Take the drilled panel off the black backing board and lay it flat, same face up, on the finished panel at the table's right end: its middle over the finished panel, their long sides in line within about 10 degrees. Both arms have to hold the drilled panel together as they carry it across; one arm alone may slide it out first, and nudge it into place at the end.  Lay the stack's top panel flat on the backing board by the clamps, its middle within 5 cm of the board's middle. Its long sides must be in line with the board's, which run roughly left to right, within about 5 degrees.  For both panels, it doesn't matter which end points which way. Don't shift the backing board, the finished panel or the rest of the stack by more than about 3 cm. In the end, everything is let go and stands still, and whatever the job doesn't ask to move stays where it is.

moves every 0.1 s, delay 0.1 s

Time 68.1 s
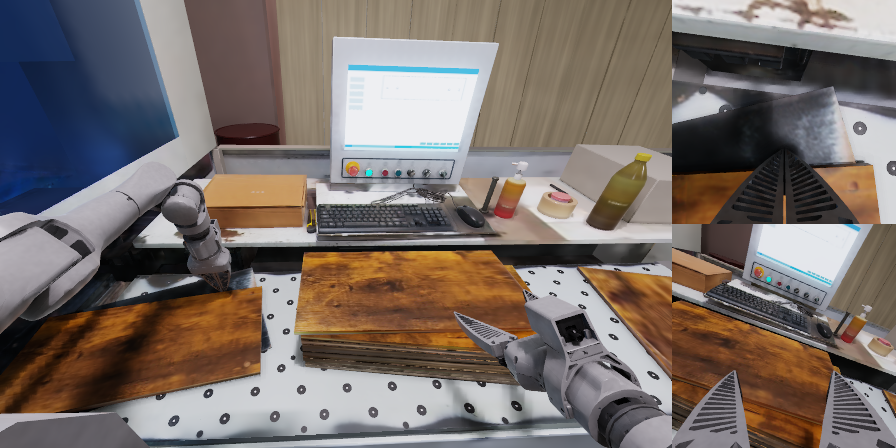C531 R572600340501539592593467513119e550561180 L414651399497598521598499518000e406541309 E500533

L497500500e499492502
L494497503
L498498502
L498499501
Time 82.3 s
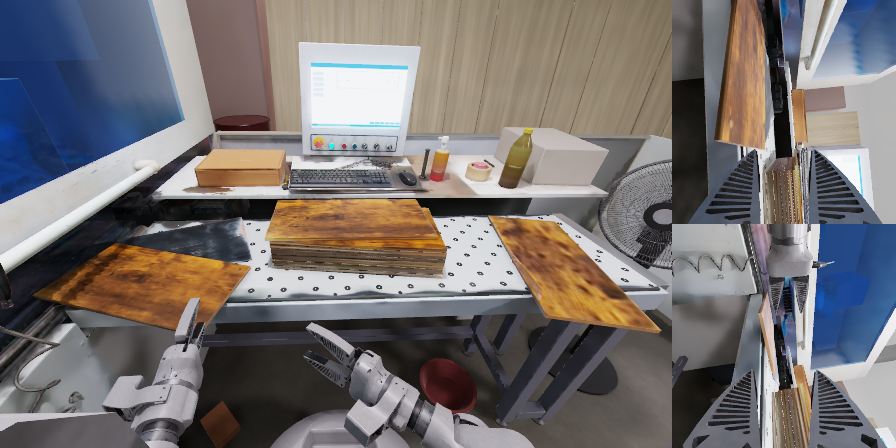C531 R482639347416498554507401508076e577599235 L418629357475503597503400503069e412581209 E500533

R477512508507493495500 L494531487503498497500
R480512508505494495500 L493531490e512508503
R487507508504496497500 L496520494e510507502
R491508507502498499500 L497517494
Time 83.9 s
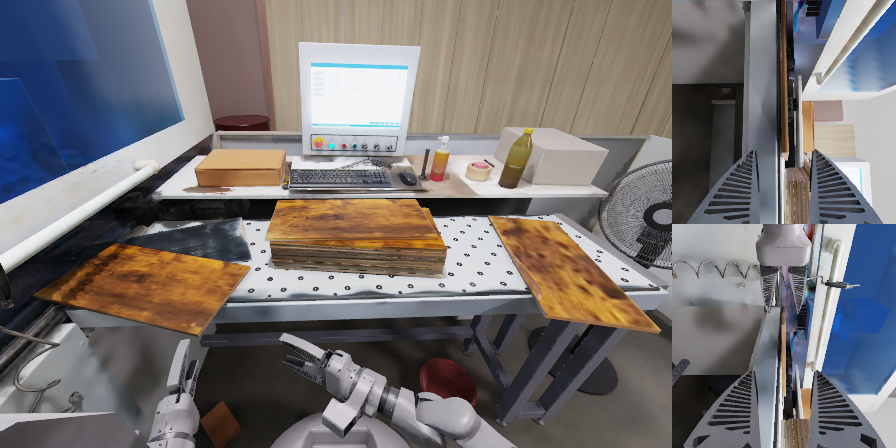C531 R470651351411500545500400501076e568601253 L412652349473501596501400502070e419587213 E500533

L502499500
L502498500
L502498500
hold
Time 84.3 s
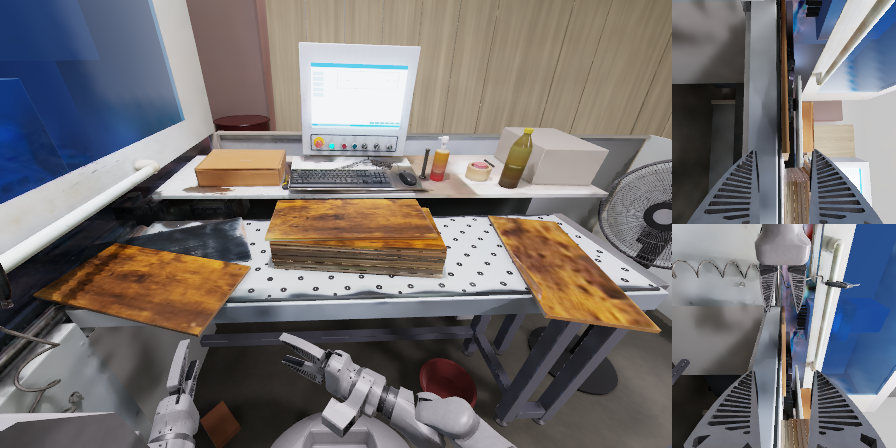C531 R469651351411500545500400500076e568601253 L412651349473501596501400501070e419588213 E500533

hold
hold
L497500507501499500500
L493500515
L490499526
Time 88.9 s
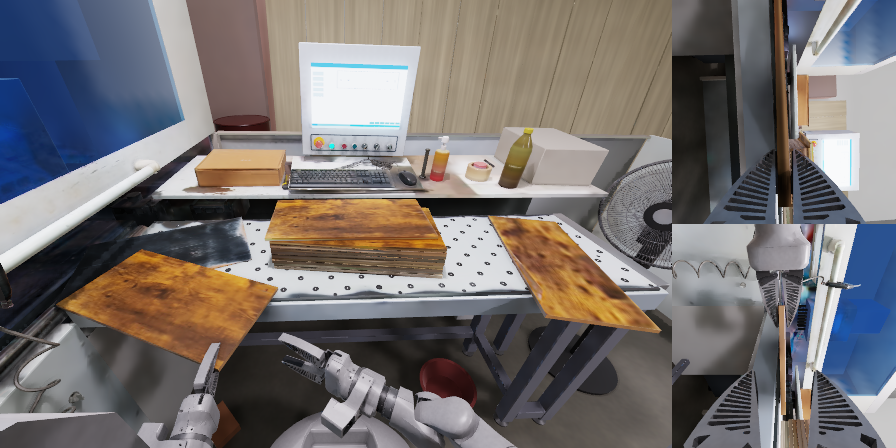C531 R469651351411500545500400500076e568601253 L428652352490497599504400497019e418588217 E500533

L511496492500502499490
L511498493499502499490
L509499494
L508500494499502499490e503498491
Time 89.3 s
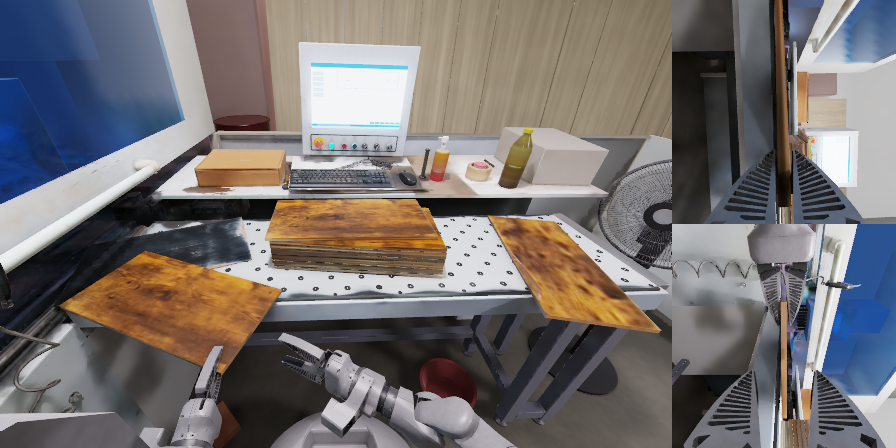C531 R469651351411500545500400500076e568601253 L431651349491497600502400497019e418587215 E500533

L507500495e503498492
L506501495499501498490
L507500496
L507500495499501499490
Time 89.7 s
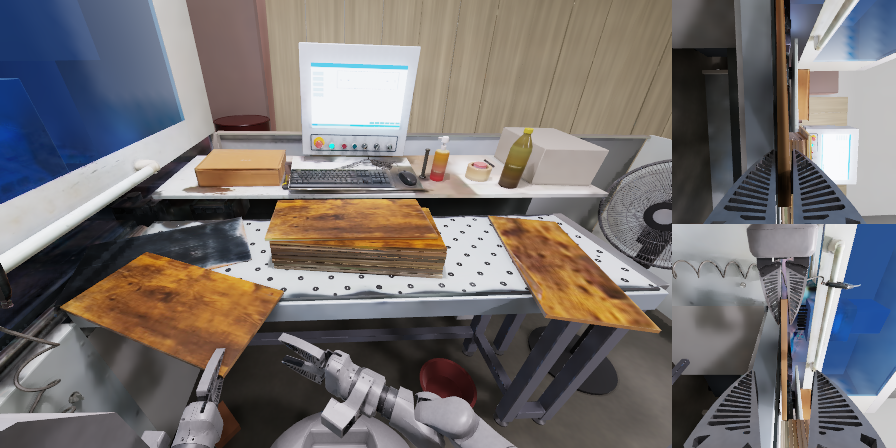C531 R469651351411500545500400500076e568601253 L433651348493498600501400498019e418587213 E500533

L506501496
L504501498
L503500499
L502500499
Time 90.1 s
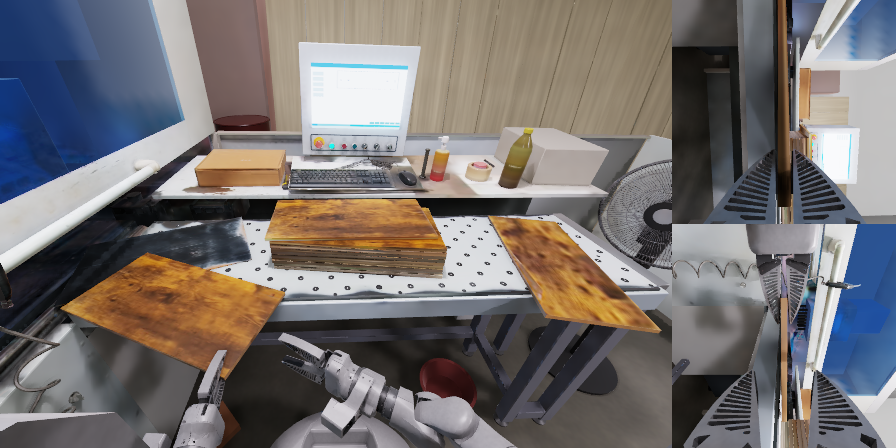C531 R469651351411500545500400500076e568601253 L434651347493499600501400499019e418586212 E500533

L502500499
L502500500
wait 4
R493500505
R485500510
R476500517501501500500
R471500521
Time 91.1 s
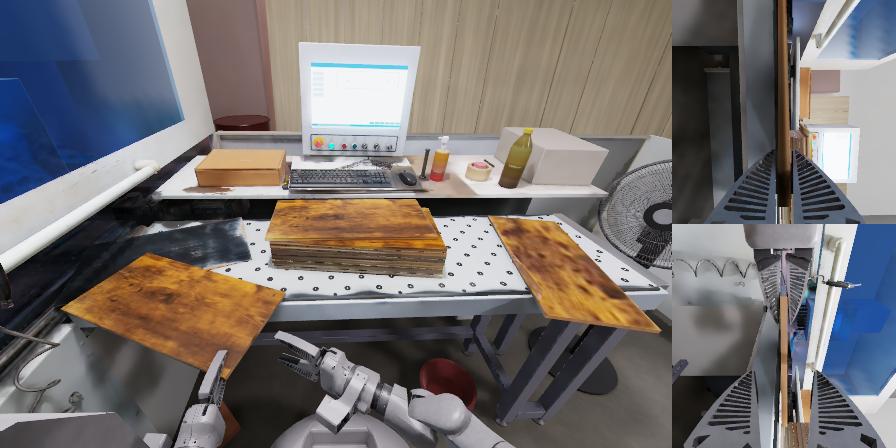C531 R464652354411500546500400500076e564601256 L434651347493499600501400499019e418586212 E500533

R480498515
R480496515500501500500
R474499517
R479499513
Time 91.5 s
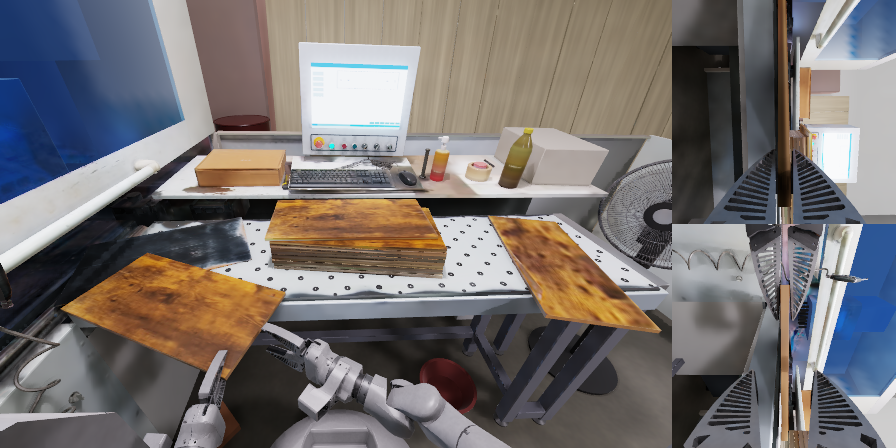C531 R454652360412500547500400500076e557600262 L434651347493499600501400499019e418586212 E500533

R482498513501501500500
R481499513
R479498513
R487498509
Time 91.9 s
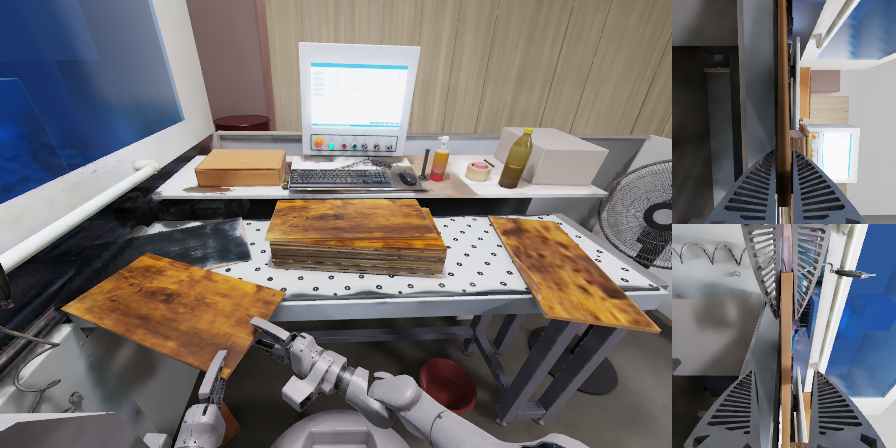C531 R447652364412500547500400500076e550598268 L434651347493499600501400499019e418586212 E500533

R489498507
R490499507
R489498507
R491499506
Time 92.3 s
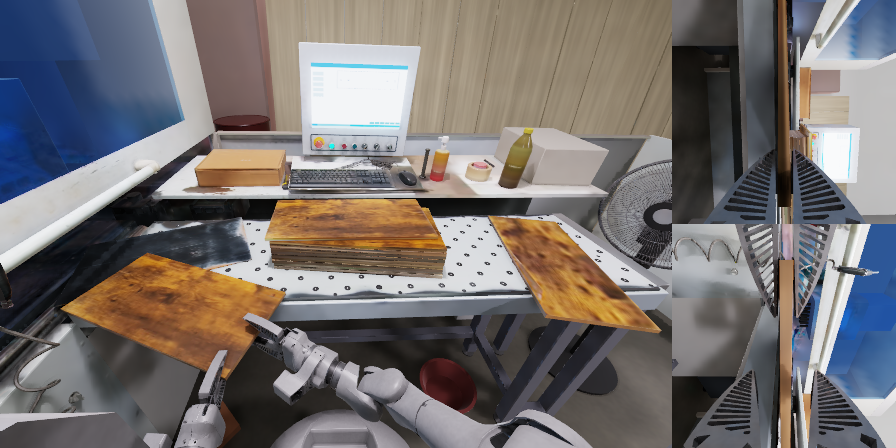C531 R443652367412500547500400500076e545595272 L434651347493499600501400499019e418586212 E500533

R493499504
R494499504
R495499503
R495499503
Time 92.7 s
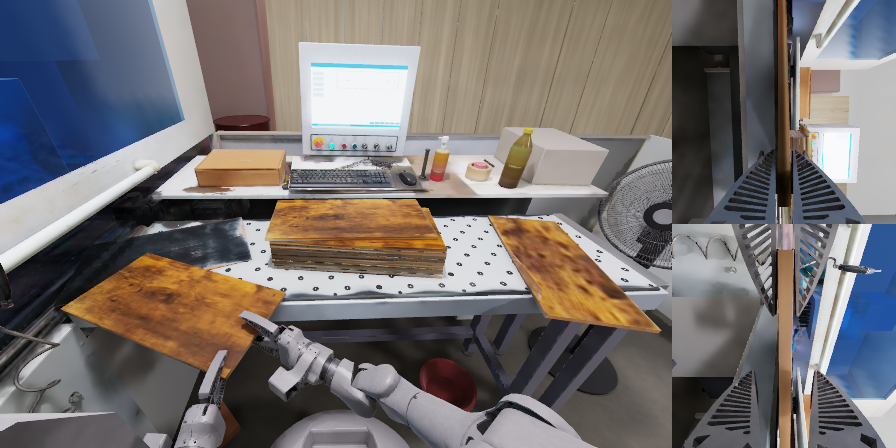C531 R441651368412500547500400500076e542593275 L434651347493499600501400499019e418586212 E500533

R495500503
R495500503
R497499502500500500460
R499499501500500500460
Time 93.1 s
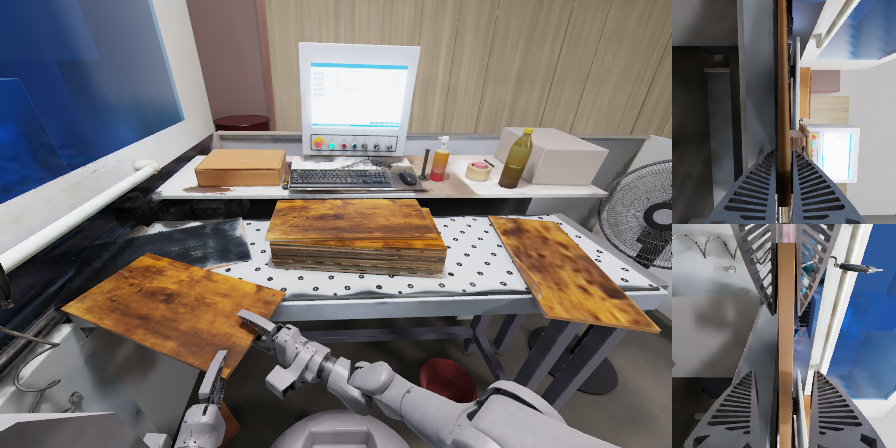C531 R439651369412500547500400499056e540592277 L434651347493499600501400499019e418586212 E500533

R500500500500500500460
R500501500500500500469
R500501500500500500478
R500500500500500500481e503502497
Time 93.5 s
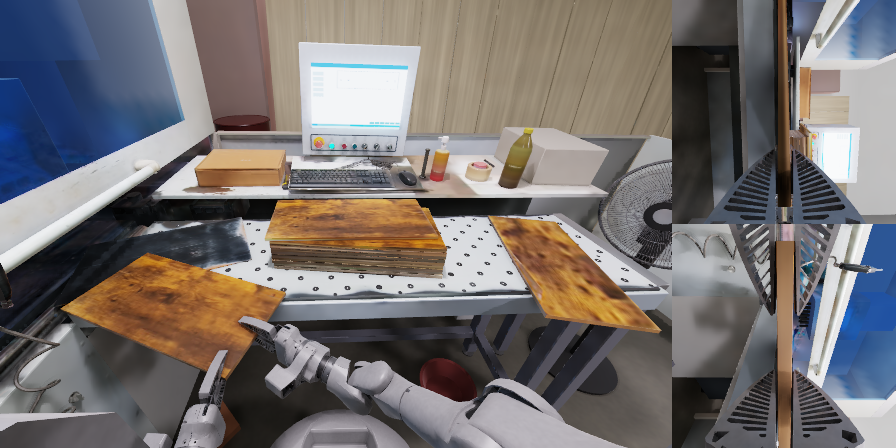C531 R439651369412500547500400499020e539592278 L434651347493499600501400499019e418586212 E500533

R500500500500500499481e503503496
R500500500500500499481
R500500499
hold
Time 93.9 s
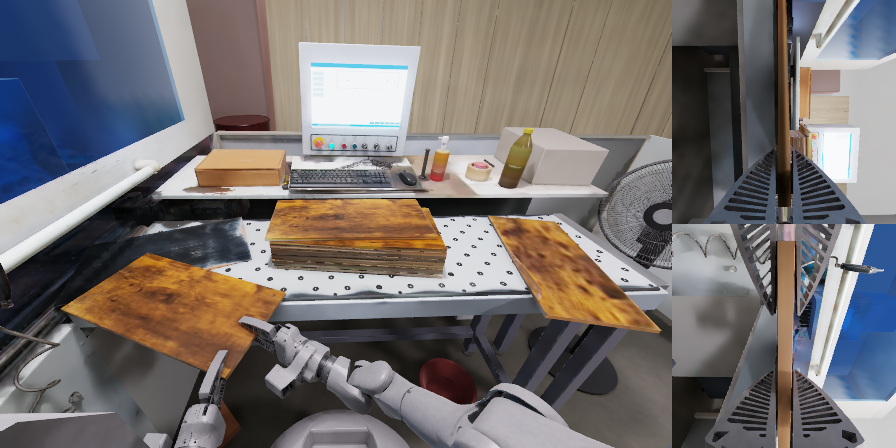C531 R439651369412500548499400499020e540592277 L434651347493499600501400499019e418586212 E500533

hold
hold
hold
R501487499501500503490 L501488499501500503490
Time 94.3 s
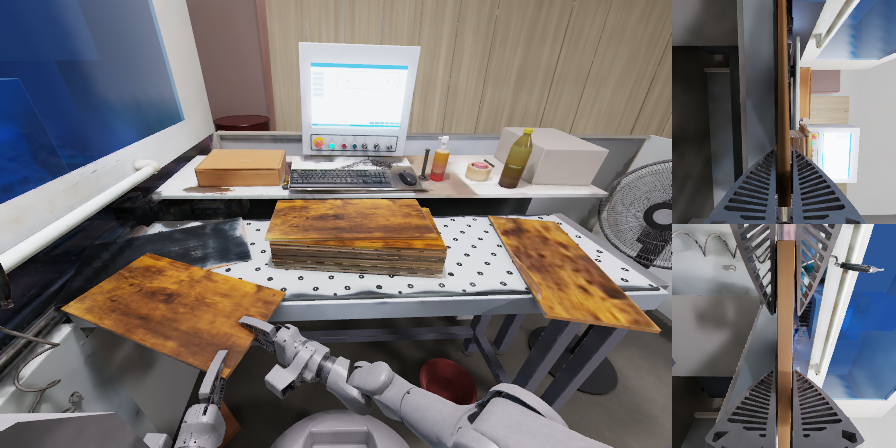C531 R439651369412500548499400499020e541593276 L434651347493499600501400499019e418586211 E500533

R502474498502500507490 L501475499502501506490
R506461496502501507490 L505459497503502507490
R505470496502501504490 L503469497502502504490
R510464494502502504490 L506464496502503503490
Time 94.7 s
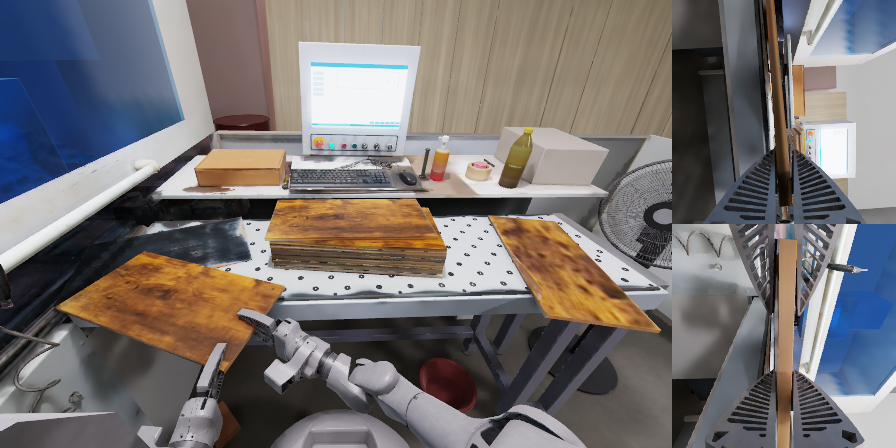C531 R440641369413493549506400497020e545596269 L435640346495497600507400497020e416582207 E500533

R520459496501504502490 L515458498501504503490
R529449498501505503490 L523448500503505503490
R537457501501505502490 L531456504502505502490e499490487
R542462504501505501490 L536461507501505501490e503496491
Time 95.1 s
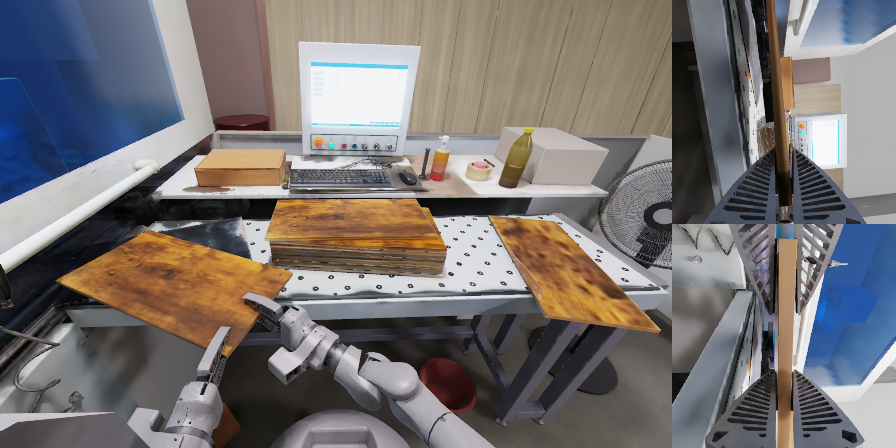C531 R449625369416491554508400496020e554600256 L443625347501497600510401496020e413577202 E500533

R545464506501505500490 L539463510501505500490
R546466507501505500490 L540465510501505500490
R543472506502506500490 L536472510501507500490
R540478505502507500490 L532478509502508500490
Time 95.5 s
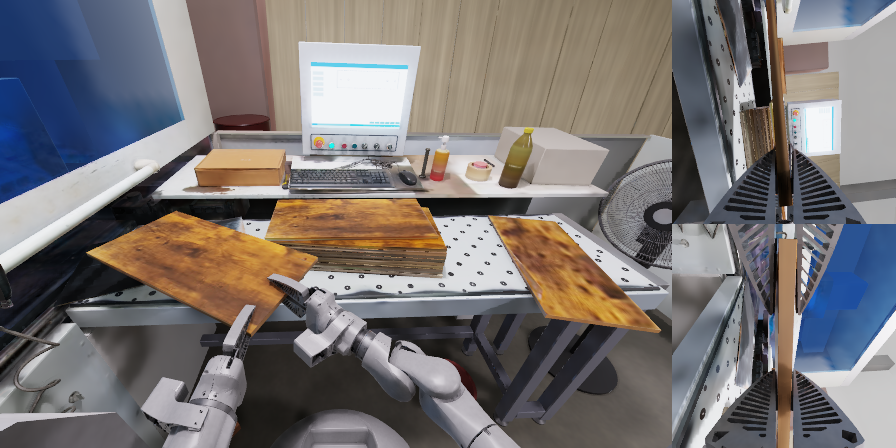C531 R465614372420491560508400496020e561601248 L458614351508497600509400496020e413577202 E500533

R538483504501508500490 L529482508502508500490
R539488502501510500490 L529487508501510500490
R541491501501512500490e508497469 L530491508501512500490
R539494501501512499490e507496470 L529493507501512500490
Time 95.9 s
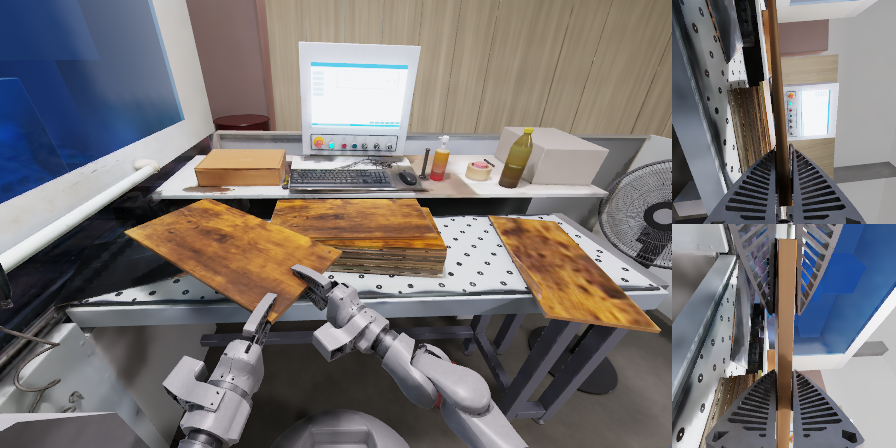C531 R480610374429490570508400495020e564601238 L469610354521497598508400495019e409576206 E500533

R539494496501513499490 L528494503502513501490
R540496491501514499490 L529496499502515501490
R533496490501512499490 L523496498502513500490
R530494486502512499490 L521495494502513500490e487493511
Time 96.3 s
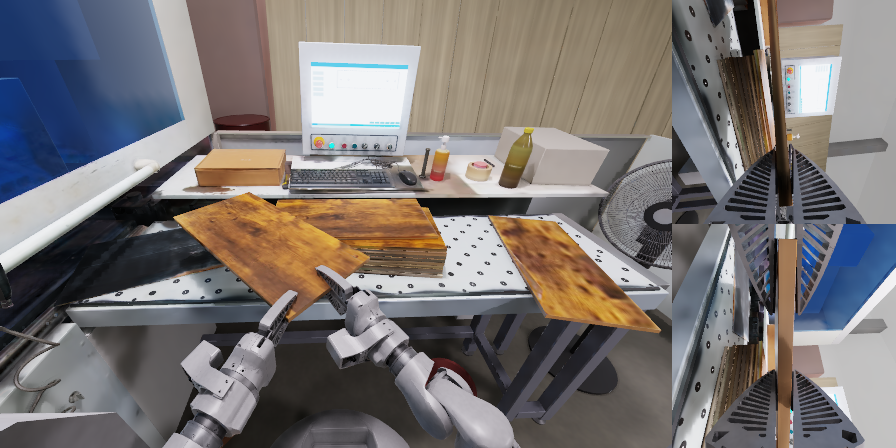C531 R493611372442491581507400494020e564598225 L479610354537497593507400494019e403575212 E500533

R529493482502512499490 L520494491502513500490e487491510
R527494482501511499490 L519495490501512500490
R516495489501506499490 L511495495501507500490
R512493491502505499490 L508494496502506500490
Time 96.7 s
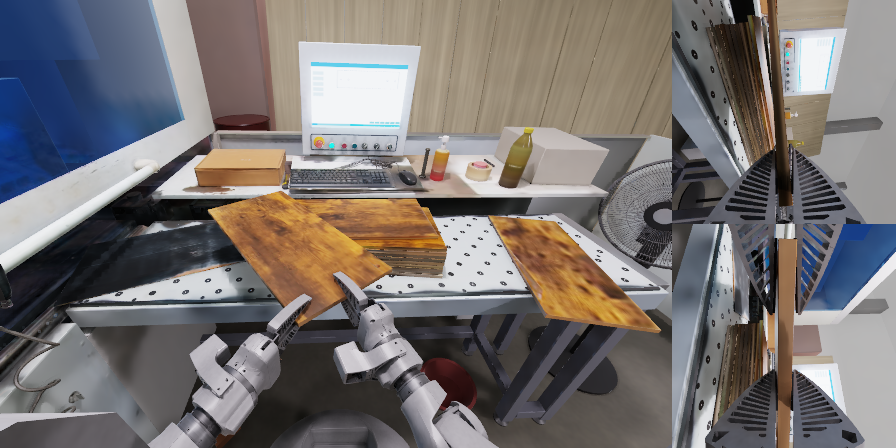C531 R502611367454491589507400494020e561594214 L486610351550498586507400494019e398572215 E500533

R512493490502506498490 L508494496502506500490
R513493490502506498490 L509494496502506500490
R511493491502504498490 L508495496502505499490
R509493492502503498490 L506494497502505499490
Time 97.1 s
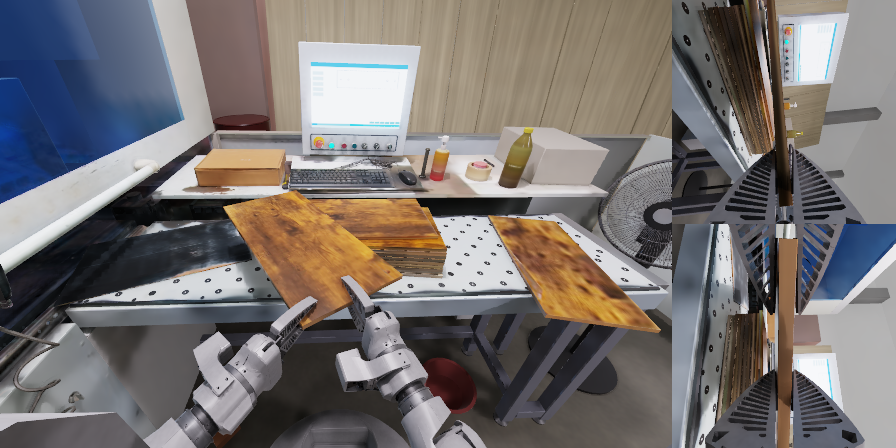C531 R506611364461491592506400493020e559591209 L489610349556497583506400493020e396571218 E500533

R507493494502502499490 L505494498502504499490
R506492495502502499490 L504494499502503500490
R505492495502502498490 L503494499
R505492495502502498490 L503494499501502499490
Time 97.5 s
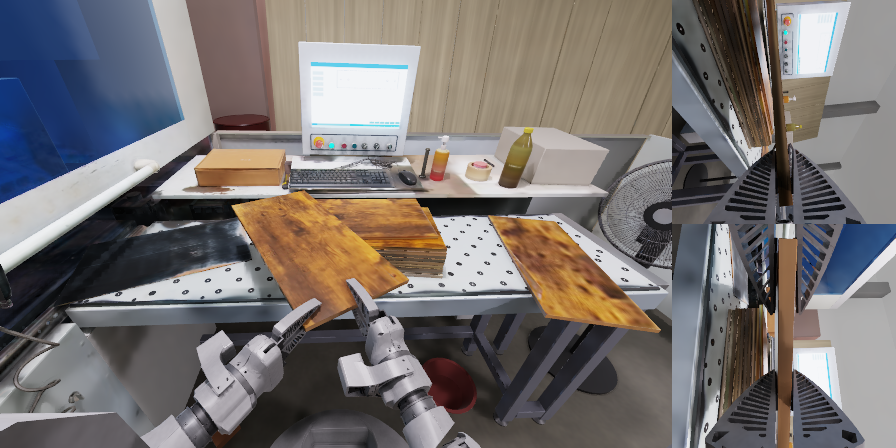C531 R509611363465492593506400493020e558589206 L491610348559497580506400492020e395570220 E500533

R505492495502501498490 L503494499501503499490
R504492496502501498490 L503494499502503499490
R502492497 L501494500
R501492498 L500493501
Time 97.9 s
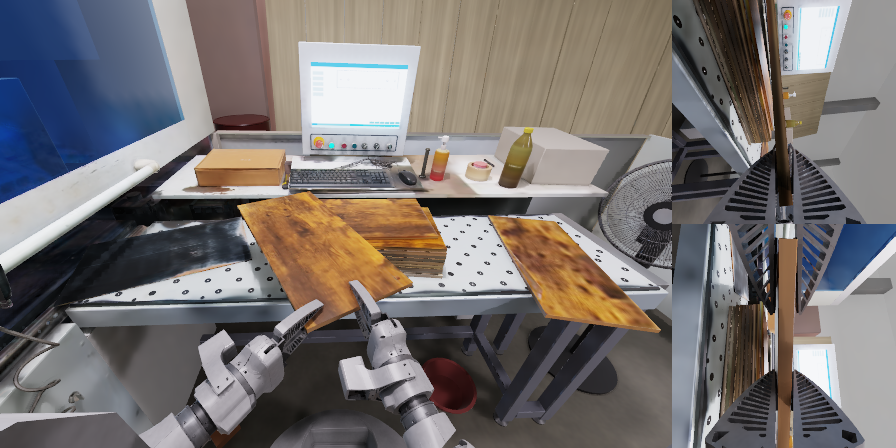C531 R510611362467492594506400493020e557588205 L492610347562497579505400492020e394570221 E500533

R501492499 L500494501
R501492499502499498490 L500494501
R501492499502499498490 L500493502
R501492499 L500494501
R500492499 L500494501
R500492499 L500494501
R501492499 L500494501 B501493496
R501492498 L500494501 B502489491
R500493498 L500494501 B503484488
R500493499 L500495501 B504481486
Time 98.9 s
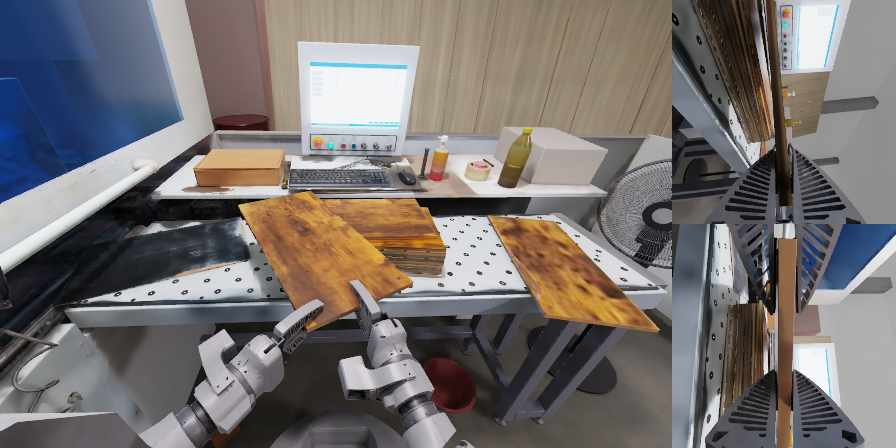C531 R510611362467492594506400493020e557588205 L492610347562497579505400492020e394570221 E500533

R500493499 L500495501 B506479485
R500493499 L500495501 B507479484
R500493499 L500495501 B507479484
R500493499 L500495501 B507479484
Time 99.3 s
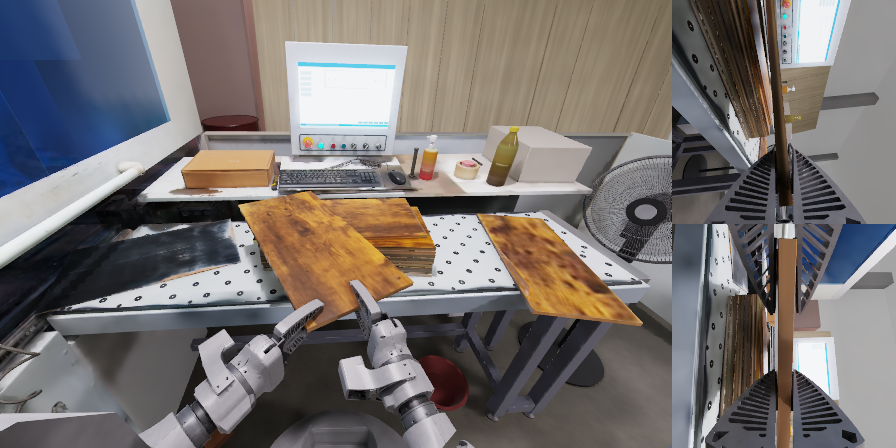C531 R510611362467492594506400493020e557588205 L492610347562497579505400492020e394570221 E500533

R500493498 L500495501 B507479485
R500493498 L500495501 B507479485
R500493499 L500495501 B507479485
R500493499 L500495501 B507479484
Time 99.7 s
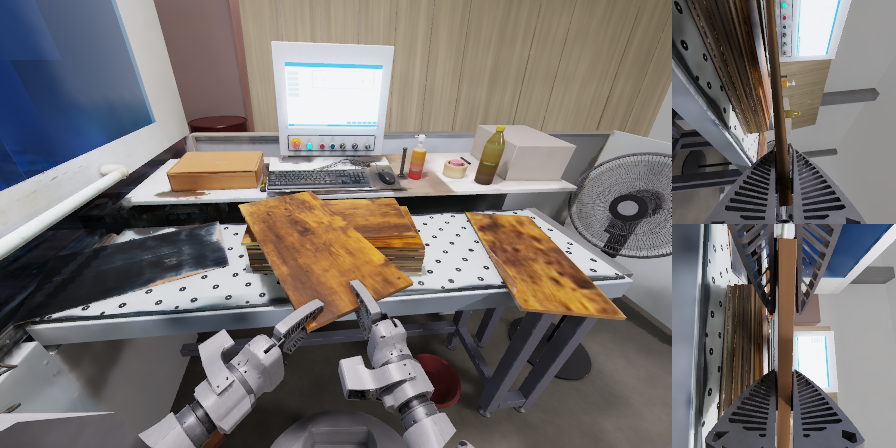C531 R510611362467492594506400493020e557588205 L492610347562497579505400492020e394570221 E500533

R500493499 L500495501 B507479484
R500493499 L500495501 B507479484
R500493499 L500495501 B507479485
R500493498 L500495501 B508479485
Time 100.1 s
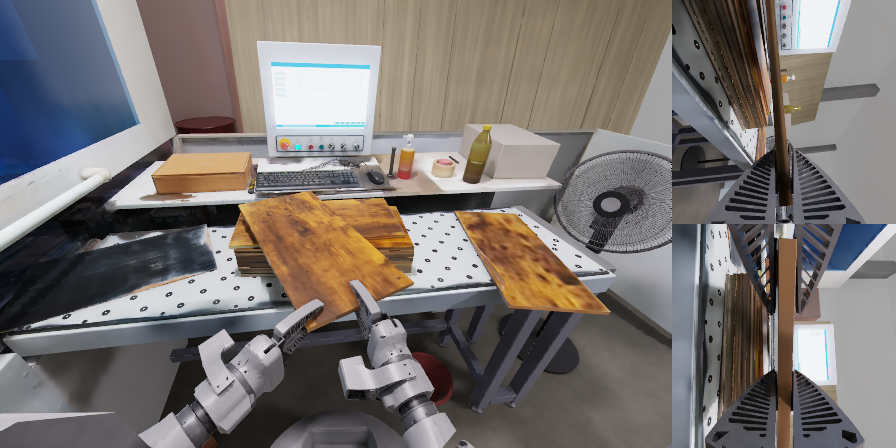C531 R510611362467492594506400493020e557588205 L492610347562497579505400492020e394570221 E500533

R500493498 L500495501 B508479485
R500493499 L500495501 B508479484
R500493499 L500495501 B507479484
R500493499 L500495501 B507479484
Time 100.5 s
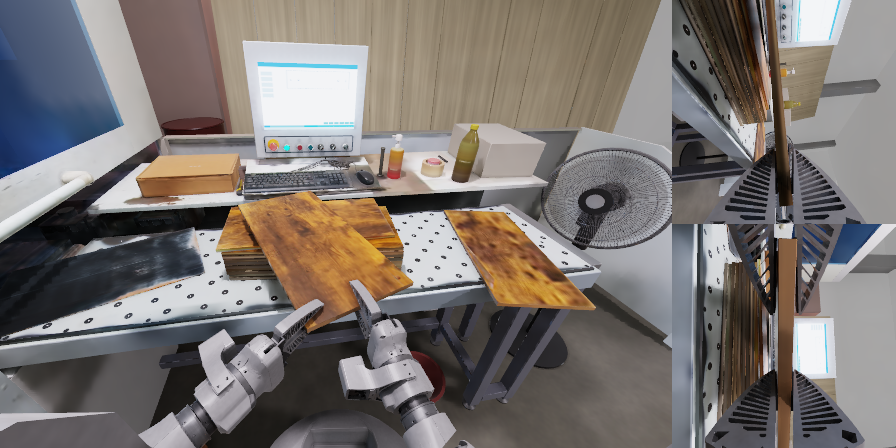C531 R510611362467492594506400493020e557588205 L492610348562497579505400492020e394570221 E500533

R500493499 L500495501 B507479484
R500493498 L500495501 B507479485
R500493498 L500495501 B507479485
R500493499 L500495501 B507479485
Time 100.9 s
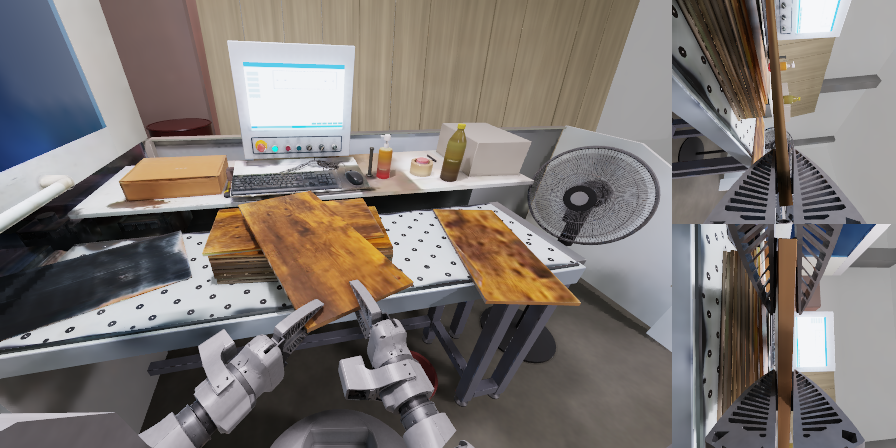C531 R510611362467492594506400493020e557588205 L492610347562497579505400492020e394570221 E500533

R500493499 L500495501 B507479485
R500493499 L500495501 B508479484
R500493499 L500495501 B508479484
R500493499 L500495501 B508479484
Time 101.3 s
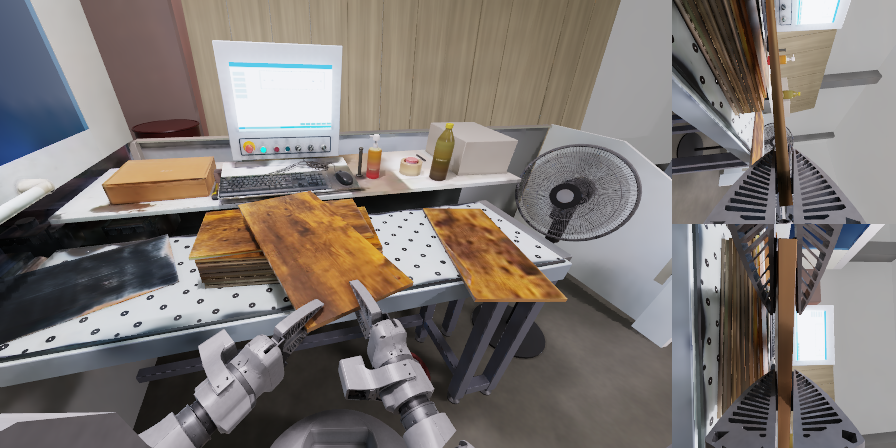C531 R510611362467492594506400493020e557588205 L492610348562497579505400492020e394570221 E500533

R500493499 L500495501 B508479484
R500493499 L500495501 B507479485
R500493498 L500495501 B507479485
R500493498 L500495501 B507479485
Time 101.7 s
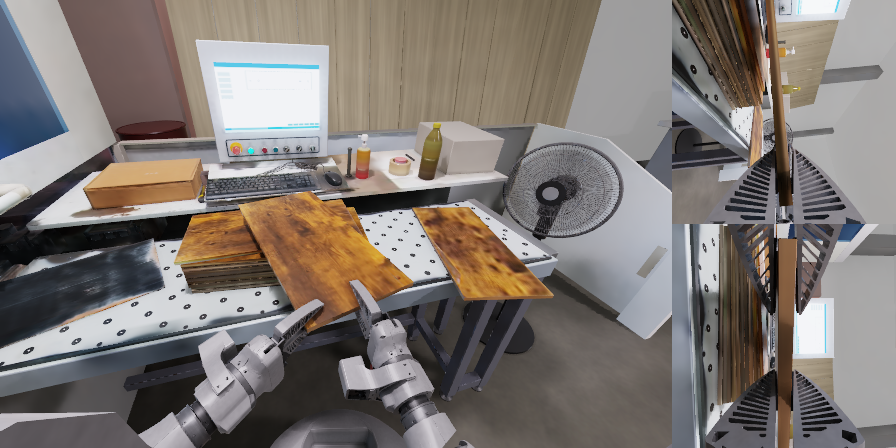C531 R510611362467492594506400493020e557588205 L492610348562497579505400492020e394570221 E500533

R500493499 L500495501 B507479485
R500493499 L500495501 B507479484
R500493499 L500495501 B508479484
R500493499 L500495501 B508479484
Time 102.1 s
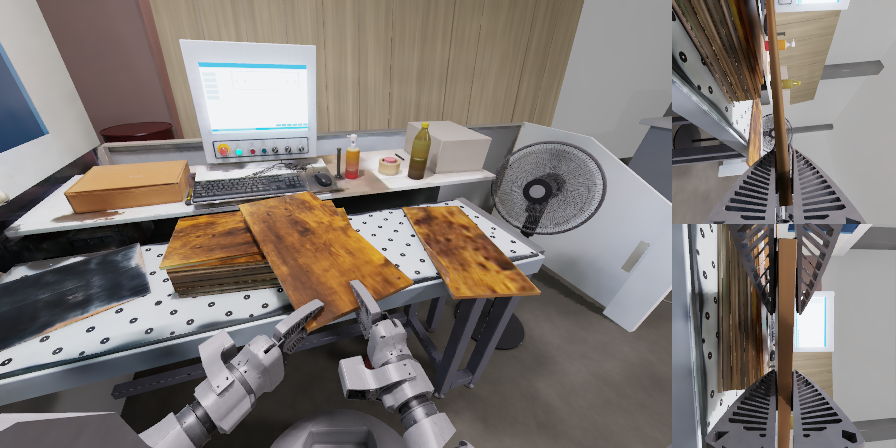C531 R510611362467492594506400493020e557588205 L492610348562497579505400492020e394570221 E500533

R500493499 L500495501 B508479485
R500493498 L500495501 B508479485
R500493499 L500495501 B507479485
R500493499 L500495501 B507479485
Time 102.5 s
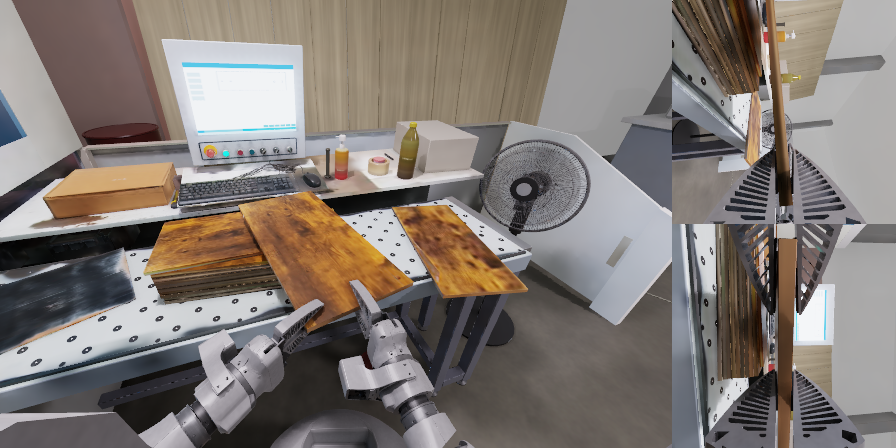C531 R510611362467492594506400493020e557588205 L492610348562497579505400492020e394570221 E500533

R500493499 L500495501 B507479484
R500493499 L500495501 B507479484
R500493499 L500495501 B507479484
R500493498 L500495501 B507479484
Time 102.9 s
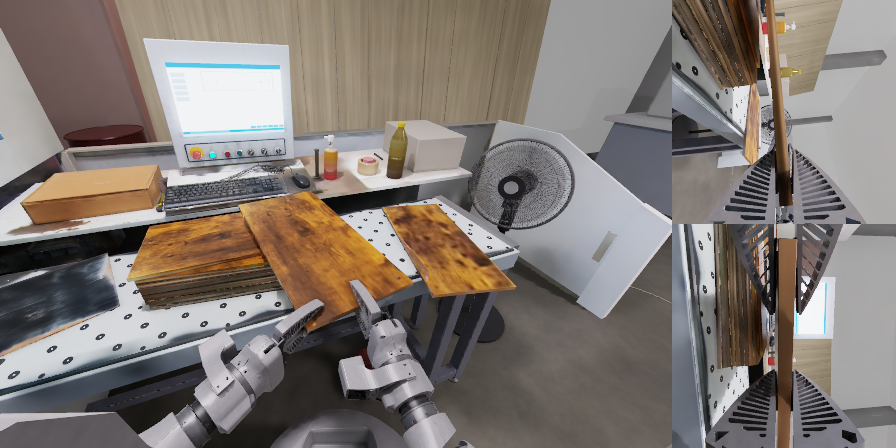C531 R510611362467492594506400493020e557588205 L492610348562497579505400492020e394570221 E500533

R500493498 L500495501 B507479485
R500493499 L500495501 B507479485
R500493499 L500495501 B507479485
R500493499 L500495501 B507479485
